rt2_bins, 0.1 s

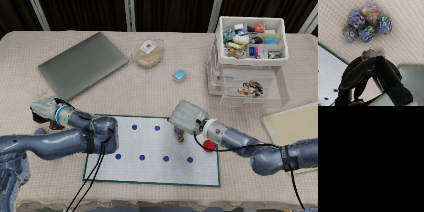R 370 -94 87, 0 3 -100, 49 87 2, 33, tips -17 95 115, -31 126 135, -30 80 81, -46 82 72, -61 84 62. L 385 324 79, 3 -3 -100, 75 67 0, 37, tips 22 96 114, 42 131 132, 35 83 74, 52 79 71, 66 78 58. Camera 9 -4 871, 49 -1 -87, 0 -100 1

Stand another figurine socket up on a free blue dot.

0 134 118 141 138 130 115 154 128 128 128 128 129 128 128 128 128 128 128 128 128 128 128 129 112 129 128 128 108 255 128 128 128 128 128 128 128 128 128 128 128 128 128 128 128
